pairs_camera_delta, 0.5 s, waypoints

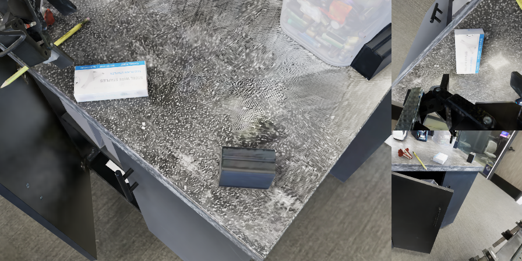R -171 -126 541, 40 39 83, -10 -88 46, 83. Camera 535, 1 -46 -89

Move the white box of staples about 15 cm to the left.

position x=-9 y=+4 z=-6 rotation rx=+0.1 ry=-0.5 rz=+0.3
